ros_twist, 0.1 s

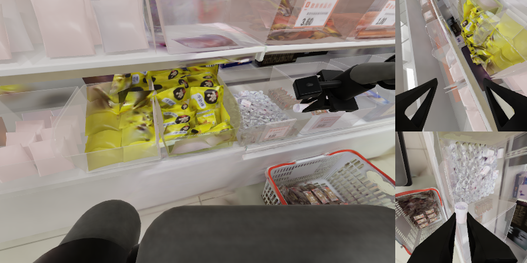R 407 -246 560, 46 16 -87, 88 6 47, 20. L 188 353 692, 86 -50 -10, 15 44 -89, 89. Base. Camera 65 59 813, 70 0 -72, 0 -100 0

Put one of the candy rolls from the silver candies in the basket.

right_twist: {linear: {x: -0.169, y: -0.109, z: -0.102}, angular: {x: 0.17, y: 0.26, z: -0.39}}
right_gripper: {position: 0.014}
left_twist: {linear: {x: 0.000, y: 0.000, z: 0.000}, angular: {x: 0.00, y: 0.00, z: 0.00}}
left_gripper: {position: 0.089}
cmd_vel: {linear: {x: 0.000, y: 0.000}, angular: {z: 0.00}}
